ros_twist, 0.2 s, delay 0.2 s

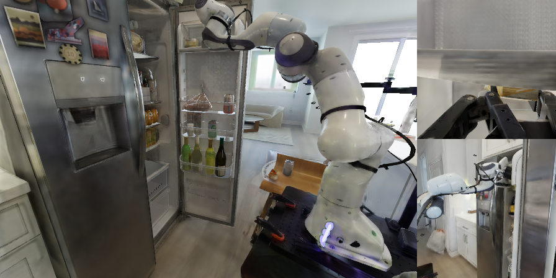R 697 -361 1489, 22 -92 -32, 97 23 0, 37. Camera 80 633 1254, 55 -78 -30, -81 -58 2

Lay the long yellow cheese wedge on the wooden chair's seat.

twist: {linear: {x: 0.000, y: 0.001, z: 0.003}, angular: {x: 0.00, y: 0.00, z: 0.00}}
gripper: {position: 0.000}
